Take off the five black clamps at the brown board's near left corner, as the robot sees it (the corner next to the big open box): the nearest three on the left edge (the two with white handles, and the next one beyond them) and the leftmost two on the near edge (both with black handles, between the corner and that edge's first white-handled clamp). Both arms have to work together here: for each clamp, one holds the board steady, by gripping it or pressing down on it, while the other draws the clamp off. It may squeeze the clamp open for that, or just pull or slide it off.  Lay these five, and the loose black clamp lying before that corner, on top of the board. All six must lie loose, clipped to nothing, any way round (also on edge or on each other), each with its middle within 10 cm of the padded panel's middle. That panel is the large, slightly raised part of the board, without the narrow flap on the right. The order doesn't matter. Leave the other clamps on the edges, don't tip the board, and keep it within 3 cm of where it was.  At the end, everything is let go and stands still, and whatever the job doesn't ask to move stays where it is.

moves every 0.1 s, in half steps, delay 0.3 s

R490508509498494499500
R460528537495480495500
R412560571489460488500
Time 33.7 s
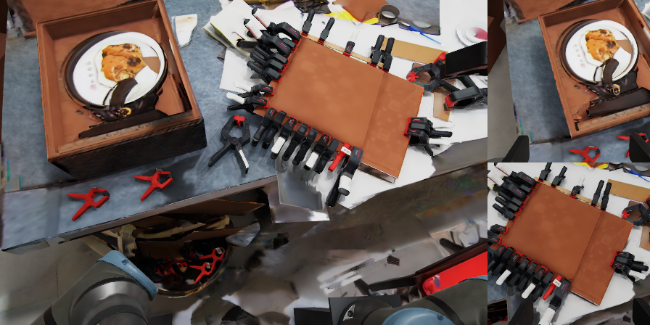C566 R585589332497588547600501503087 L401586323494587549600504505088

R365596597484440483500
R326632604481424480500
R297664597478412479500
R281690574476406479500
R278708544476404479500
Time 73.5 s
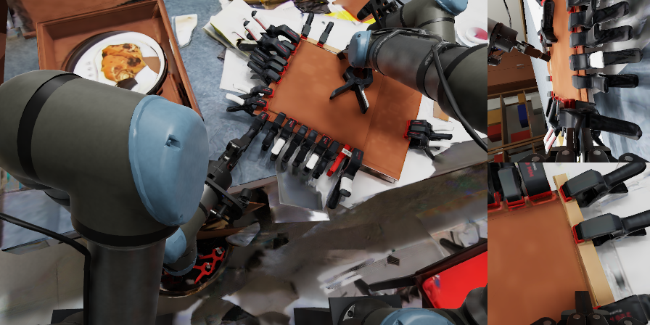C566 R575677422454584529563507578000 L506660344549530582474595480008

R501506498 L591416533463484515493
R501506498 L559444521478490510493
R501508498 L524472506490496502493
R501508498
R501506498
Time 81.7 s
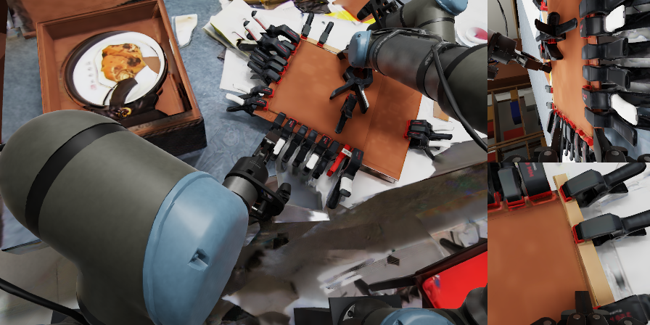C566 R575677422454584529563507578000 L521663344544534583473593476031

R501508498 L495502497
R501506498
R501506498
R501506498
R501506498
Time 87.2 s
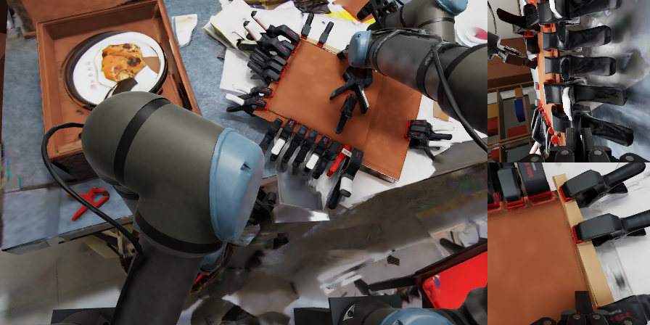C566 R575677422454584529563507578000 L517676346545529585475595480009

R501506498 L496500493
R501506498 L496500493
R501508498 L494500493
R501508498 L494500493
R503506497 L494500493
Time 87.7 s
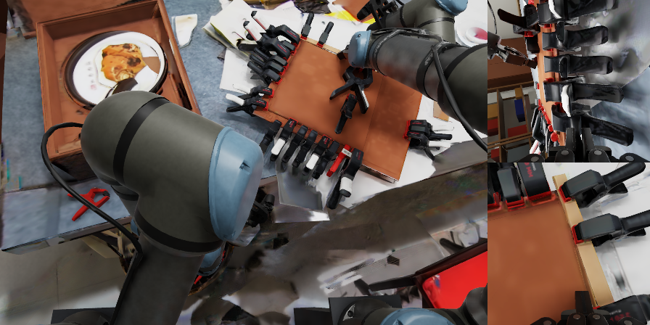C566 R575677422454584529563507578000 L516676345545529585475595480009

R503506497 L496500493
R501508498 L496500493
R501508498 L496500493
R501506498 L494500493
R503506497 L494500493
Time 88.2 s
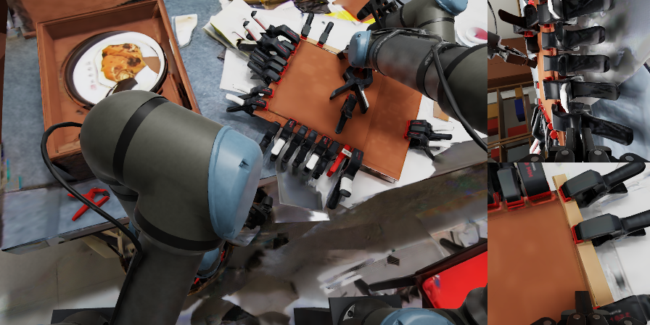C566 R575677422454584529563507578000 L515676344545529585475595480009

R503508497 L494500493
R501508498 L497500495
R501506498 L497500495
R501506498 L497500495
R501508498 L493498489
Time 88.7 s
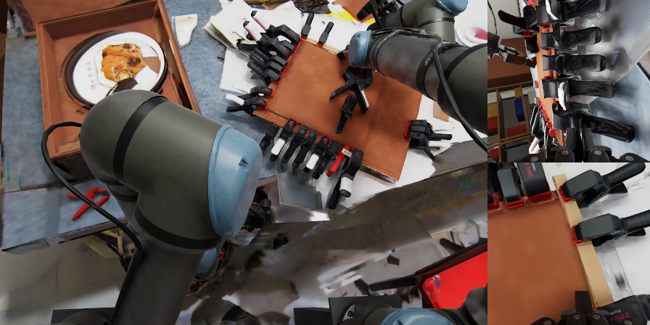C566 R575677422454584529563507578000 L514676342545529585475595480009

R501508498 L490496486
R501506498 L488486484
R501506498 L489476488
R501508498 L495430495
R501508498 L498396500
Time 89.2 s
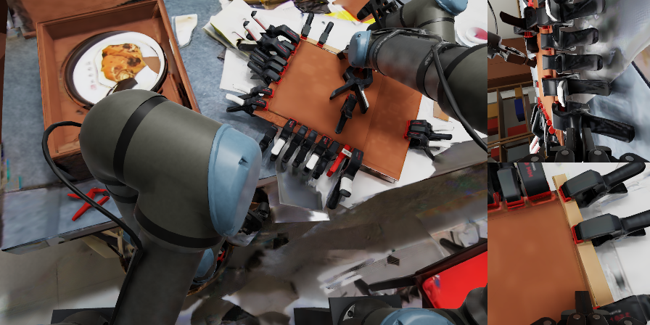C566 R575677422454584529563507578000 L513676340545529585475595480009

R501506498 L513380521499512502492
R501506498 L526396541493524506492
R501508498 L523440536495520505492
R501508498 L510472514499508502492
R501506498
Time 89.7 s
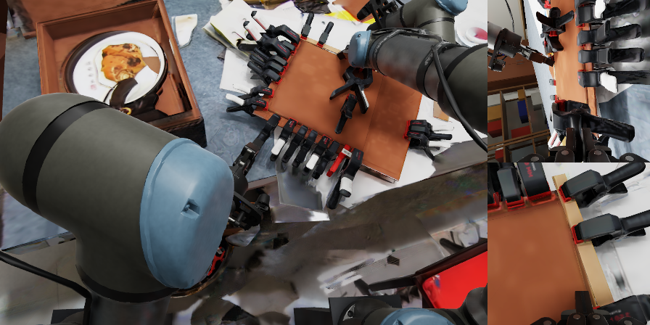C566 R575677422454584529563507578000 L513658341548531582473594480009

R501506498
R501508498
R501508498
R501506498
R501506498
R502476493
R503446489
R519422475
R533420465
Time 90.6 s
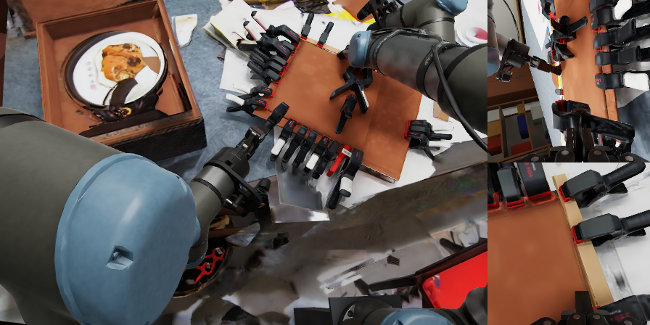C566 R575677421454584529563507578000 L515653344552533579470594480009

R548426451
R551430448
R535456467
R515478486
hold
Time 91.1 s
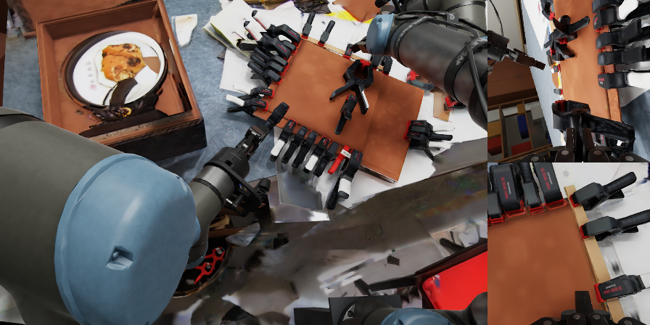C566 R581662414454584529563508577000 L515653344552533579470594481009

hold
L503502503
L510506514499504502492
L522514532498508507492
L532524548494512510492
L542528562495514512492
L548532571493516512492
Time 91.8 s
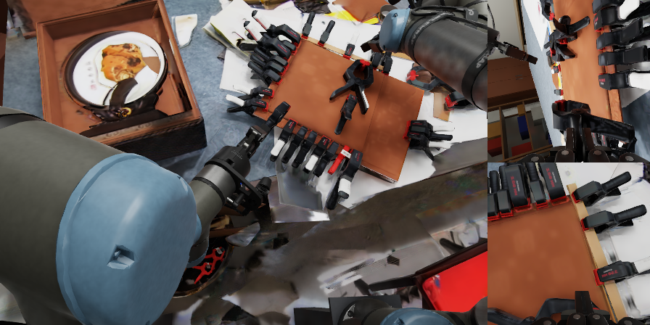C566 R584658411454584529563508577000 L516653346553533578469593481009

L555532581491520515492
L558530587490524517492
L560524592490526517492
L560520594491528515492
L560512594491528513492
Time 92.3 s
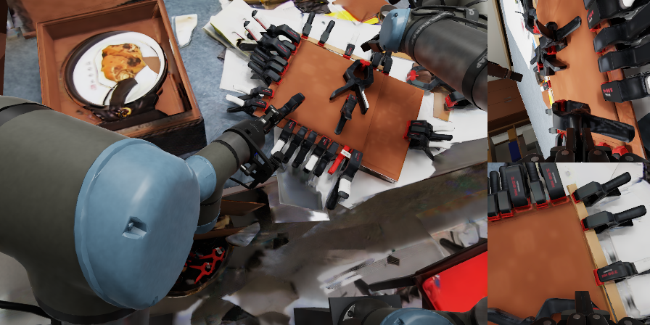C566 R584658411454584529563507577000 L527659361559543569458589481009

L558504593491530513492
L557494589488530511492
L551486584490530509492
L548478577489530507492
L540468571491530504492
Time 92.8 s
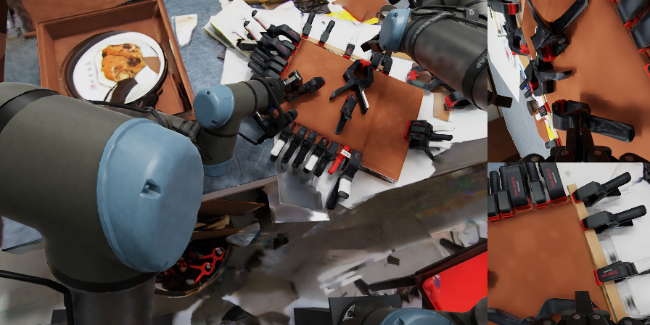C566 R584658411454584529563507577000 L541662382567555551444582486009

L536460563492528502492
L530456556492526500492
L526454549493524498492
L523452542493522498492
L518456533495518495492
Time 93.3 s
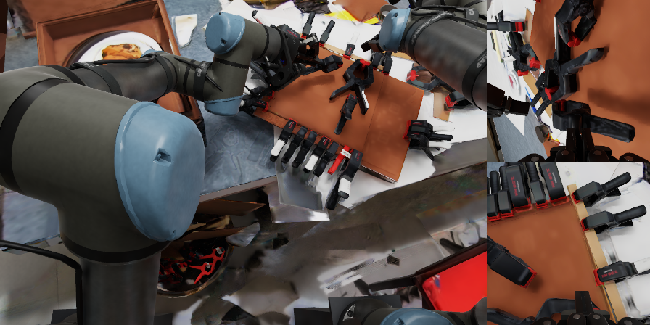C566 R584658411454584529563507577000 L551654398574560530438578494008

L515460527495514497492
L509466520495512497492
L506474515498510499492
L502486510498506499492
L499496506
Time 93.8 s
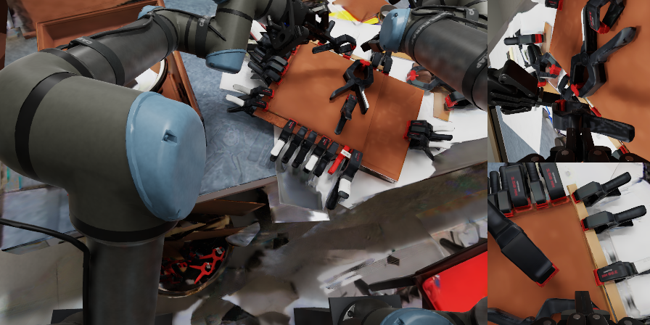C566 R584658411454584529563507577000 L556644407579560516440580500008

hold
hold
hold
hold
L500514500
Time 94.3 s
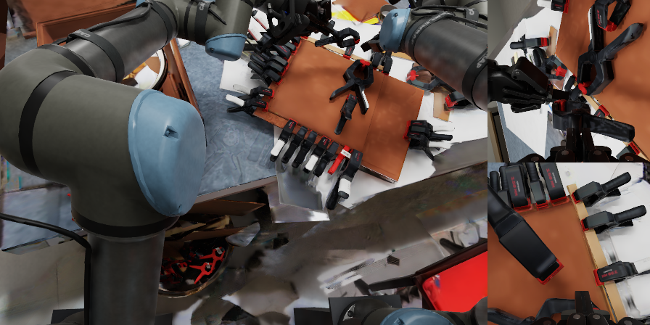C566 R584658411454584529563507577000 L556641408580559512440580501008

L500526500
L500534500
L500534500
L500524500
L500524500
L500528498
L500534498
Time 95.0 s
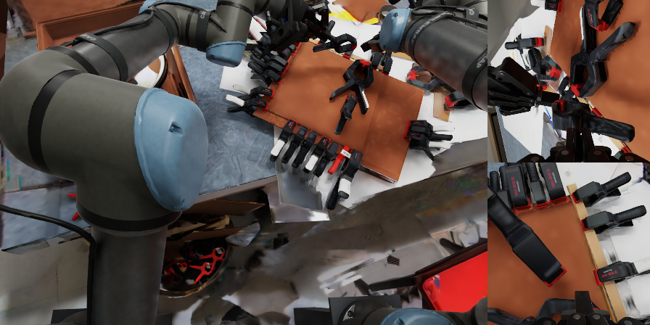C566 R584658411454584529563507577000 L556646408580559512440580501008

L500534498
L500524500
L500524500
L500526500
L500530500
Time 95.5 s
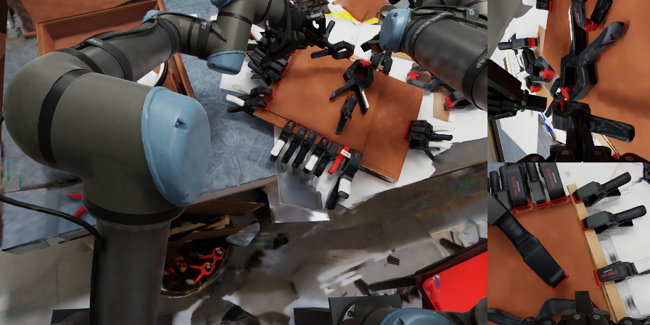C566 R584658411454584529563507577000 L556652408580559512440580501008

L500530500
L500530500
L500530498
L500528498
L500518498500500500522
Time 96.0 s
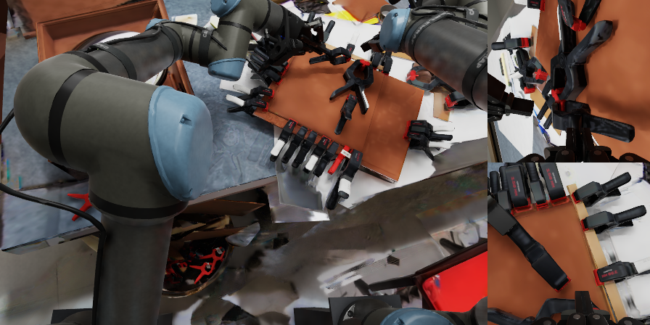C566 R584658411454584529563507577000 L556658408580559512440580501008

L500510500500500500522
L500502500500500500522
L500502500500500500511
hold
hold
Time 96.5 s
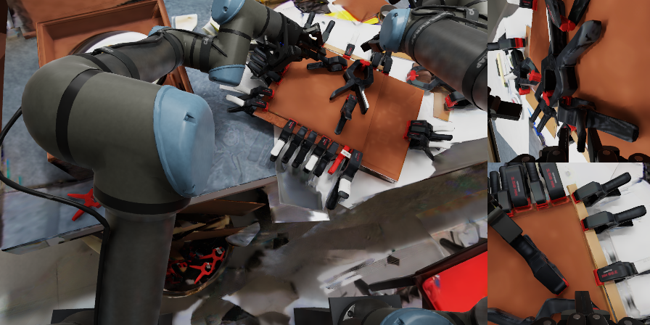C566 R584658411454584529563507577000 L556662408580559512440580501025

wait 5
L478484495
L457468492
L441452486497496503500
L442448483495494503500
L462466487495494503500
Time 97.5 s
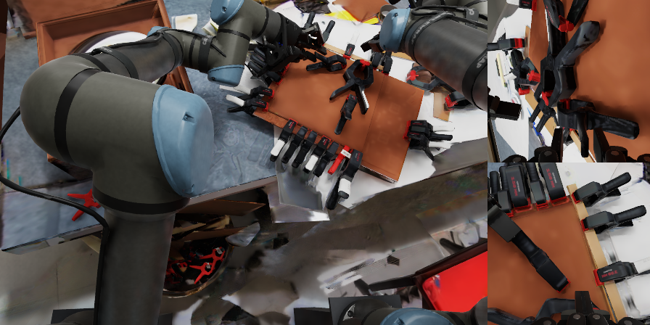C566 R584658411454584529563507577000 L554661408580559512440580501030

L482484494
hold
hold
hold
hold
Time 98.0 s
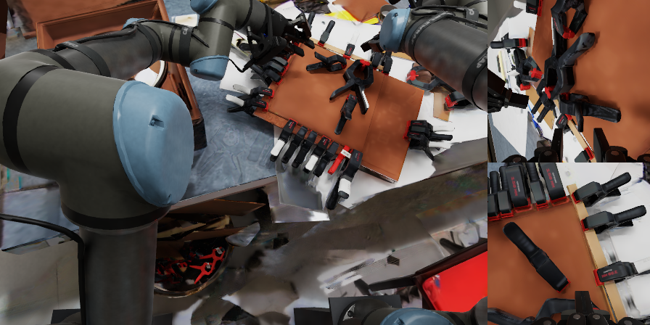C566 R584658411455584529563507577000 L545654406578561513439579497030

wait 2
R505506495500502498500
R517518477501508494500
R534534453502518489500
R550546426503526487500
R564554406504532485500
R571554388506538482500
R574552375508540482500
R574544367508542484500
R571536369511538485500
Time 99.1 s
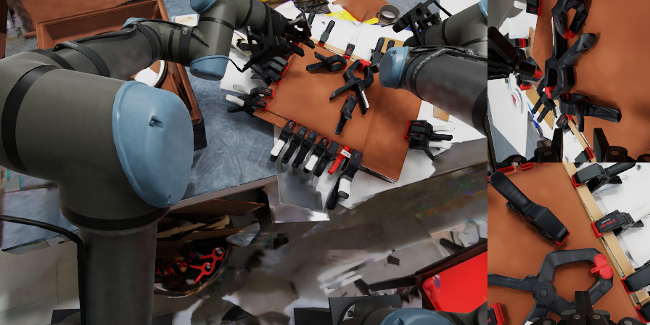C566 R594666397468587537576499565000 L545654405578561513439579497030

R562526382509534487500
R547518404508528490500
R528508440505518495500
R514504472503508497500
R502502493
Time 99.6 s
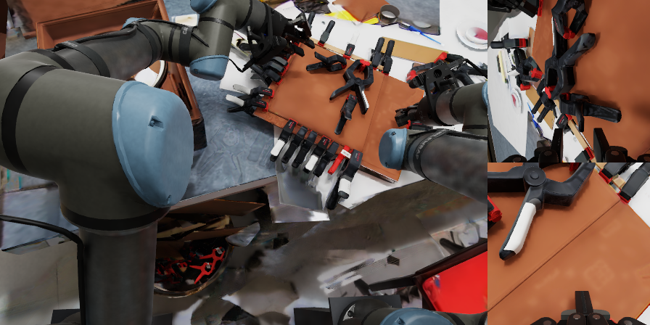C566 R609675368492586550591485540000 L545654405578561513439579497030

hold
hold
hold
hold
R501504498
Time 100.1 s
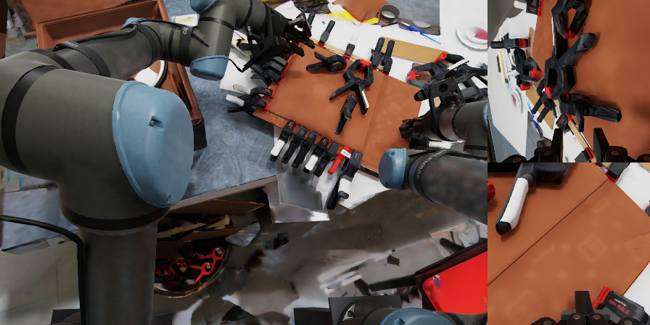C566 R612676363497585552592482534000 L545654405578561513439579497030

R502504500
R502506500
R500506500
R500506500
R502506500
R502506500
R502506500
hold
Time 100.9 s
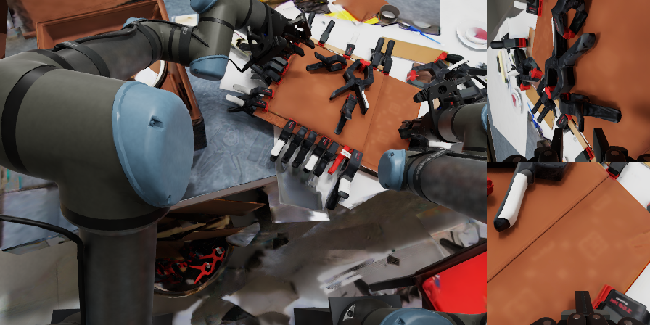C566 R612677363497586552592482534000 L545654405578561513439579497030

R500504500
R500504500
R500506500
R500506500
R500506500
